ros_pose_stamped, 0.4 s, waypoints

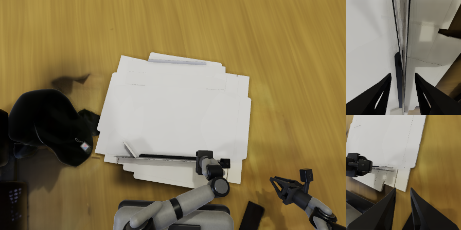R 328 -400 187, 49 45 -75, 10 -88 -46, 26. L 384 -114 73, 1 14 -99, -100 1 -1, 45. Camera 417 14 970, 20 1 -98, 4 -100 0
right_pose: {position: {x: 0.3280, y: -0.4005, z: 0.1868}, orientation: {x: -0.935, y: 0.012, z: -0.257, w: 0.243}}
right_gripper: {position: 0.0263}
left_pose: {position: {x: 0.3839, y: -0.1144, z: 0.0726}, orientation: {x: -0.703, y: 0.708, z: 0.046, w: 0.052}}
left_gripper: {position: 0.0445}

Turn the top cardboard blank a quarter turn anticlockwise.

right_pose: {position: {x: 0.3281, y: -0.4007, z: 0.1868}, orientation: {x: -0.935, y: 0.012, z: -0.258, w: 0.243}}
right_gripper: {position: 0.0278}
left_pose: {position: {x: 0.3832, y: -0.1111, z: 0.1121}, orientation: {x: -0.696, y: 0.715, z: 0.046, w: 0.050}}
left_gripper: {position: 0.0449}
